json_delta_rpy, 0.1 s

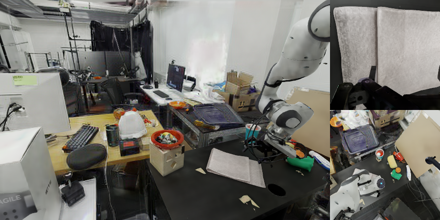R 489 -199 95, 41 25 -88, 79 39 48, 86. Camera 245 601 618, 72 -61 -35, -64 -77 1

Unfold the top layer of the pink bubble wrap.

{}
